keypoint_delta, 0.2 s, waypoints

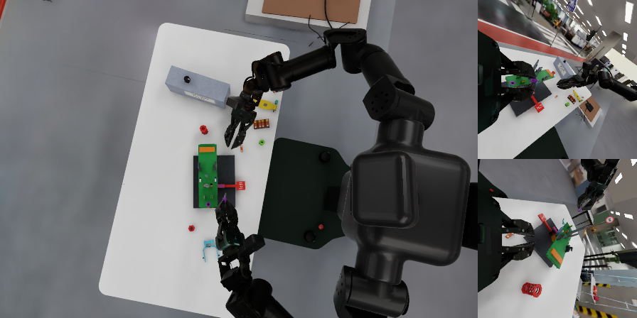R -24 1117 174, -37 48 -80, -79 30 54, 15. L -41 997 -49, -15 53 83, 77 59 -24, 14. Camera 1193, 1 99 11, 100 -1 0

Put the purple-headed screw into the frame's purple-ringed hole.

R500500500504499497497501502 L499498501486495501509510496
